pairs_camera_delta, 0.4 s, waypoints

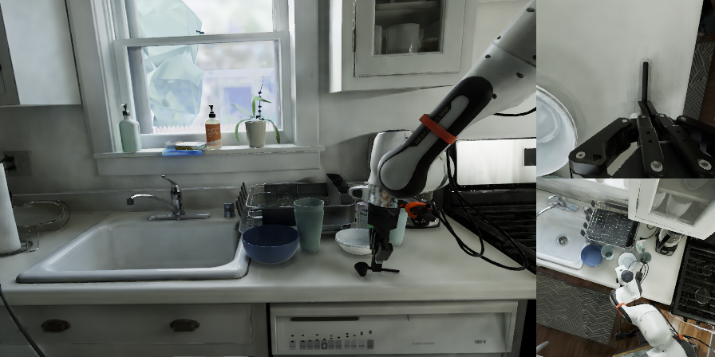R 277 224 846, -5 97 23, -6 23 -97, 5. Camera 439, -4 -97 -22

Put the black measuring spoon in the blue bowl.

position x=-40 y=-70 z=-9 rotation rx=+3.3 ry=+4.9 rz=+3.1 grip=-5
